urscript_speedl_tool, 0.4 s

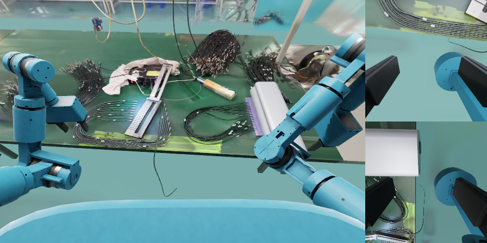R 433 508 328, 0 100 3, 0 3 -100, 72. L -422 556 405, 1 100 3, 100 -1 4, 72. Base. Head 0 52. Camera 762, 0 78 62, 100 0 0

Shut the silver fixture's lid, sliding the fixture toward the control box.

speedl(in_tool([0.000, 0.000, 0.000, 0.00, 0.00, 0.00]), a=5) # right
rq_move(0) # right
speedl(in_tool([0.000, 0.000, 0.000, 0.00, 0.00, 0.00]), a=5) # left
rq_move(0) # left
set_base([0.045, -0.014, 0.014])
set_head([0.00, 0.00])
